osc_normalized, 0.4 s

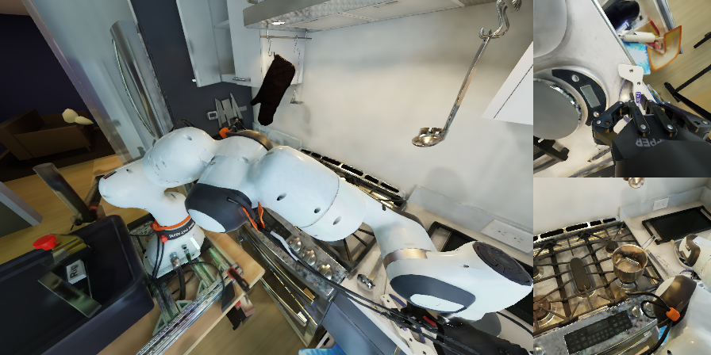R 296 -698 23, 1 1 -100, -72 69 0, 20. Camera -59 -538 639, 57 58 -58, 69 -72 -3

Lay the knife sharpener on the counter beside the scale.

[0.002, 0.000, -0.094, -0.006, -0.002, -0.001, 1.00]
